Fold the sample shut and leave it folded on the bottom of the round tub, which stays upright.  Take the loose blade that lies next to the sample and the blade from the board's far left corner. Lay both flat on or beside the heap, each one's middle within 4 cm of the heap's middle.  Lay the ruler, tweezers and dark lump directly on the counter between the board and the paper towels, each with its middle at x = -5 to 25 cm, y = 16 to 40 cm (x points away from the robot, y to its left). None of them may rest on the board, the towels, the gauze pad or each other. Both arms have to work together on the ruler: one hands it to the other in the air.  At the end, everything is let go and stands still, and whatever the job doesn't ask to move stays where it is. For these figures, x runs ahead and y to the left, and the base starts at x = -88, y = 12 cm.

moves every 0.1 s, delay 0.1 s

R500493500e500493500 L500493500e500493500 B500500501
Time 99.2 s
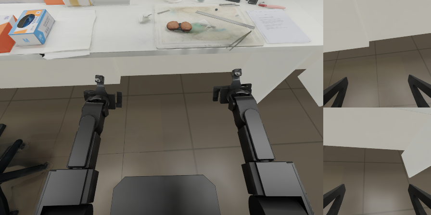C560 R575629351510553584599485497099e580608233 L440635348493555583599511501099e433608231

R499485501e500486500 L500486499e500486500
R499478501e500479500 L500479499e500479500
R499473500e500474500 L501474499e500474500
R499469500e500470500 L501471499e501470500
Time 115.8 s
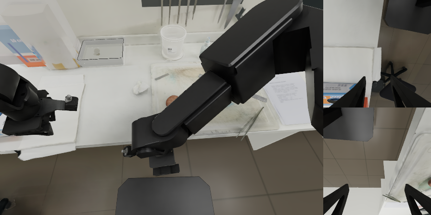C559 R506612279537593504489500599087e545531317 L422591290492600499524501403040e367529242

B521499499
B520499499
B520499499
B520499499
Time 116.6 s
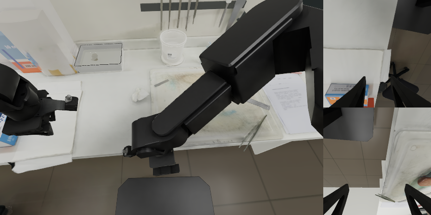C559 R509616278537593504489500599087e548534316 L425595289492600499524501403040e370533240

B521499499
B521499499
B521499499
B520499499
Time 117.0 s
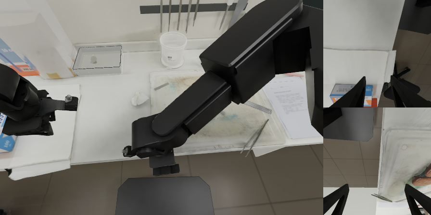C560 R510615277537593504490500600087e548533315 L425594289492600499523501403040e370532242

B520499499
B520499499
B520499499
B521499499
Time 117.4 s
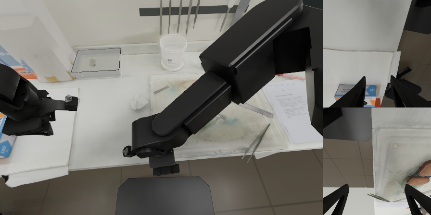C561 R510617276537593504490500599087e549535313 L426595287492600499523501403040e370533239

B521500499
B521500500
B521500500
B521499499
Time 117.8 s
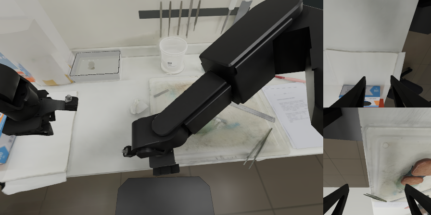C560 R513616276537593504490500599087e551535314 L428595288492600499523501403040e373533240

B521499499
B521499499
B521499499
B521499499
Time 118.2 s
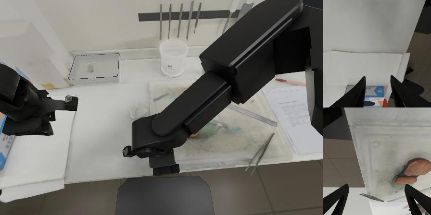C559 R508614276537593504490500600087e547533314 L424593288492600499522501403040e368531241

B520499499
B520499499
B520499499
B520499499
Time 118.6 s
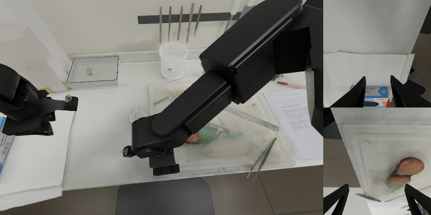C560 R509614277537593504491500600087e548532314 L425593289492600499522501402040e369531241

B521499499
B521500499
B521500499
B521500499
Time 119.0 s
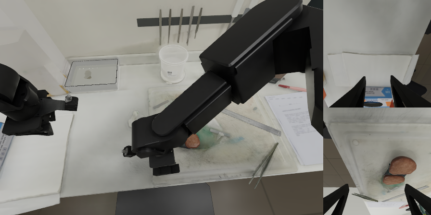C560 R510613278537593504489500599087e549532316 L426592289492600499523501403040e371530241

B521499499
B521499499
B521499499
B521499499
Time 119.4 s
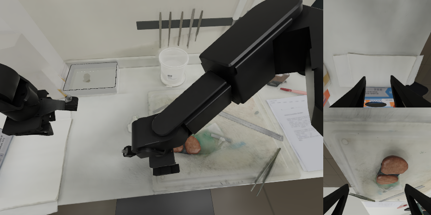C559 R507616281537593503491500600087e546535318 L423595294492600499522501402040e366533247

B520499499
B520499499
B520499499
B521499499
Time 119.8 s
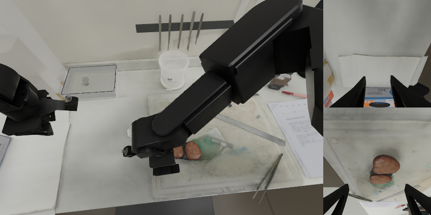C559 R509613279537593504490500600087e548532317 L424592291492600499522501403040e369530244

B521499499
B521500499
B521500499
B521500500
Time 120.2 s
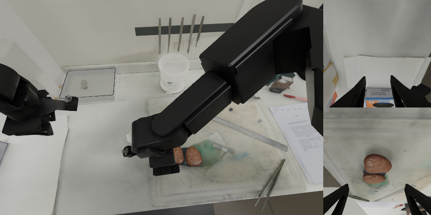C560 R511616276537593504490500599087e550535313 L427595287492600499523501403040e372533239

B516499500
B511499500
B506499500
hold
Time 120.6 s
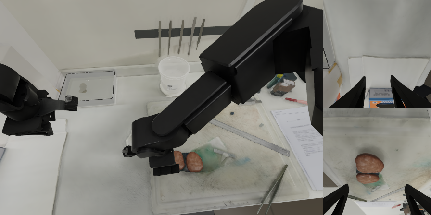C560 R507617277537593504490500600087e545536315 L422596289492600499523501403040e367534241

hold
hold
R502504498
R504509496
R509521492500502499500e493508498
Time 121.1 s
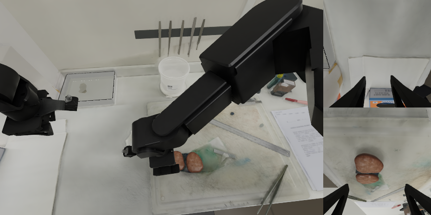C560 R507618277537593504490500600087e545537315 L422596289492600499523501403040e367534241

R511531489e494518496 Le500488504
R510532491499501498500 Le500485505
R503531493 L496497500
R501523499 L498500499
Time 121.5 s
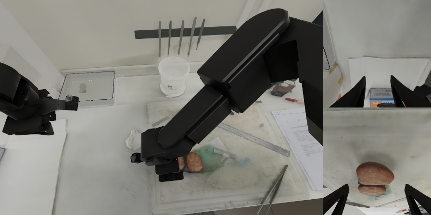C560 R511627274537593502493501600087e544541314 L423596289492600499522501402040e367531243

R501516502 L501501498
R499508502 L501501498
R498504501 Le500491503
R498502499501499501495 Le500491503
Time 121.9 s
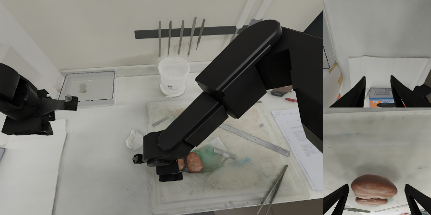C560 R511633274538593502494501600087e544546312 L422596289492600499523500403040e366531243

R498502499501499501495e502506498 L498497502
R499501498500499500490e502505499
R499501496499500500490
R499500500500500500490
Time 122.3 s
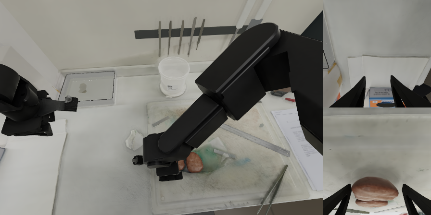C560 R511634274537593503493500600077e544547312 L422596289491600498522500403040e366529243

R499500501500500500490
R500500501500500500490
R500500501500500500490
R500500500500501500490
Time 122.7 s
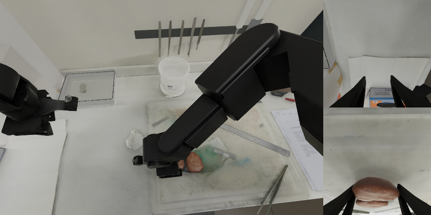C560 R511634274537593503493500600062e544547312 L422596289491600499522501403040e366529243

R500500500500501500490
R500500500500500500490
R500500500500500500495
R500500500500500500495
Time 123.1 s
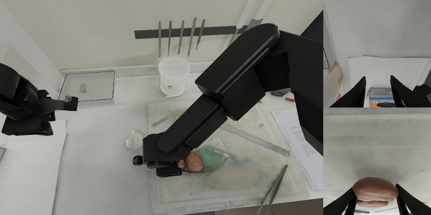C560 R511634274538593503493500600057e544547312 L422596289491600499522501403040e366529243

R500500500500500500495
R500500500500500500505
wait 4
L506501499500500497495
L511502497500500494495
R499497500500500509500 L524506492501502489490
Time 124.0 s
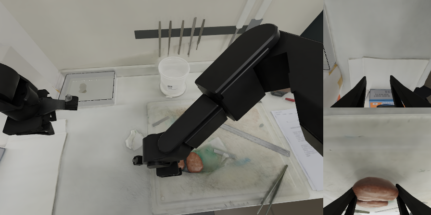C560 R511634274538593503493500600057e545547312 L424596289495600499523501403037e366529243

R498494500499500517500 L534510488501503484490
R499490500498501523500e556505499 L547515480500504478490
R500487500499500525500e565509493 L556518478500505475490
R503487495496501527500 L560517476500506474490
